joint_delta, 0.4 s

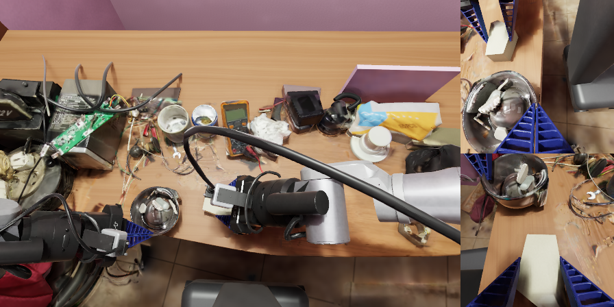R joints -52 -37 97 -93 -30 15 -75, 229 52 34, 7 70 -71, 99 -11 -1, 56. L joints -26 76 -86 -96 -8 -22 75, 153 211 52, 6 -71 -70, -98 9 -17, 4. Camera 133 4 703, 32 4 -95, 3 -100 -3

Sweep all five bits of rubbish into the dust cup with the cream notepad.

R500500500500501500500489 L497494504500507509494496
